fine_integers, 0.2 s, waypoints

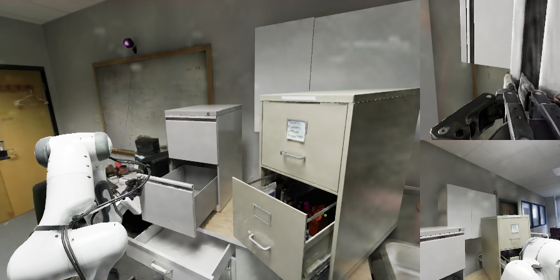R 508 368 334, 87 -1 50, 50 4 -87, 13. Camera -171 -547 806, 81 53 -24, 54 -84 -4
50760,36841,33433,-7849,8411,-13795,1252

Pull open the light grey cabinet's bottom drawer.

50863,36909,33001,-7816,8442,-13865,3181
